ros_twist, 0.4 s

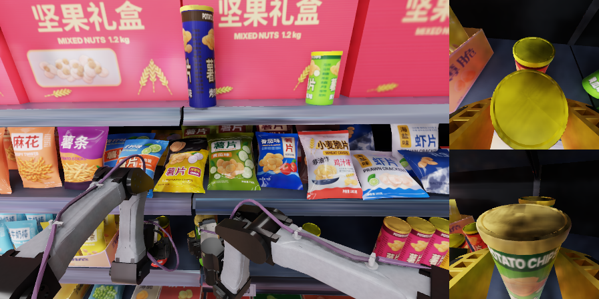R 433 99 -184, 96 27 -5, 27 -96 2, 75. L 434 292 -248, 85 15 -51, 17 -98 0, 72. Camera -132 -6 385, 91 5 -40, 4 -100 -2

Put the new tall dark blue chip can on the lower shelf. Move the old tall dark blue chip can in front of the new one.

right_twist: {linear: {x: 0.001, y: -0.003, z: -0.009}, angular: {x: 0.02, y: 0.00, z: -0.02}}
right_gripper: {position: 0.093}
left_twist: {linear: {x: 0.002, y: -0.002, z: -0.004}, angular: {x: 0.00, y: -0.01, z: -0.01}}
left_gripper: {position: 0.093}
